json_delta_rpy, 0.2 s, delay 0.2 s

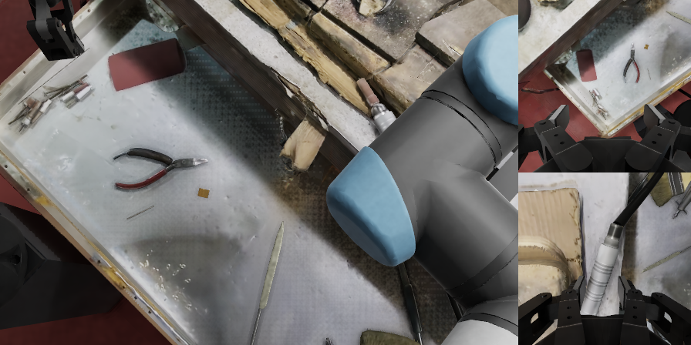R 474 -129 268, -1 -1 -100, -100 3 1, 37. L 325 240 368, 0 1 -100, -65 -76 -1, 85. Camera 246 -93 950, 14 12 -98, 67 -74 0

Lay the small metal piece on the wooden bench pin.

{"right": {"position": {"x": -18.2, "y": -35.7, "z": 24.7}}}
